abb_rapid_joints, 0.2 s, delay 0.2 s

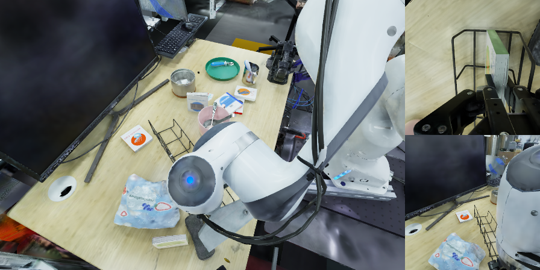R joints 12 17 32 -128 -27 130 96, 377 311 93, 0 -26 -96, 55 81 -22, 16. Camera 320 497 684, 23 -53 -82, -92 -39 0
MoveAbsJ [11.6,17.3,32.3,-128.3,-27.2,129.8,95.5], vmax, fine, tool0;
g_MoveTo 15.7;

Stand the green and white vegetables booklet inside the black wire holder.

MoveAbsJ [11.8,17.3,32.2,-128.3,-27.4,129.7,95.8], vmax, fine, tool0;
g_MoveTo 30.7;
